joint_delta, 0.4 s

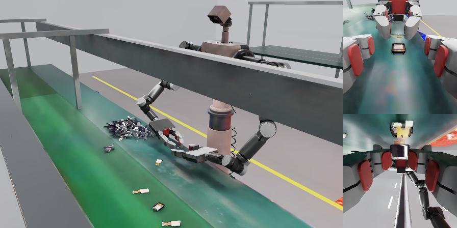R joints -63 97 -104 26 86 -72 -124, 314 17 54, -6 97 -25, -100 -6 3, 30. L joints -93 -73 134 -45 53 -60 -38, 306 49 41, 6 -96 -27, -100 -6 -3, 106. Torso joints 80. Base. Camera 1095 1451 855, -43 -84 -34, -89 46 0

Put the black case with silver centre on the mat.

R499500505500494497501499 L505510500472503508483499 T493
